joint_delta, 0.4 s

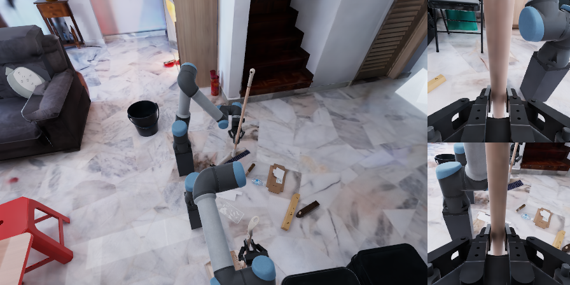R joints -271 -58 63 -33 -82 -180, 162 -699 604, 16 87 -46, 99 -15 7, 17. L joints -199 -79 129 -140 -152 83, 381 28 486, -29 -84 -47, -96 27 10, 18. Camera -94 -995 1653, 19 66 -73, 96 -28 0

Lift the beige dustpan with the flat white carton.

R458436582462628577483 L500500500500500500482
